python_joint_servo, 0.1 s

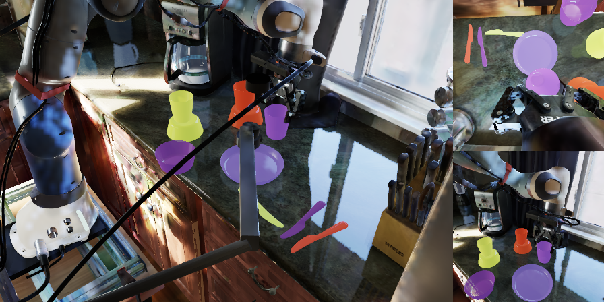R joints -8 24 -9 -93 -3 104 -16, 574 -189 134, -27 -4 -96, 0 100 -4, 77. Camera -147 -859 746, 50 62 -60, 78 -62 0
arm.servo_j([-0.142, 0.413, -0.159, -1.631, -0.046, 1.813, -0.285])
arm.gripper.move(0.077)

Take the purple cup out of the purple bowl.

arm.servo_j([-0.170, 0.553, -0.146, -1.429, 0.004, 1.747, -0.314])
arm.gripper.move(0.037)
